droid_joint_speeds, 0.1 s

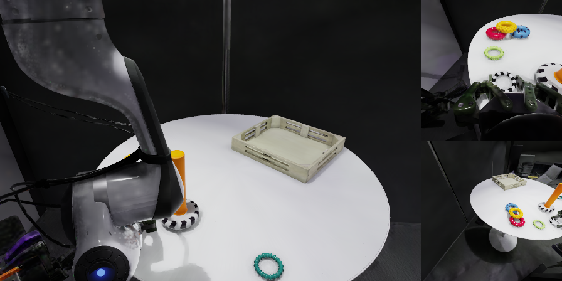R joints -11 32 -9 -148 100 119 3, 388 30 12, 41 72 -55, 87 -50 0, 60. Camera 187 -481 528, 61 63 -48, 72 -69 -1

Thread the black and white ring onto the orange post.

[0.10, -0.86, -0.04, -0.35, -0.41, 0.31, 0.56, 0.77]
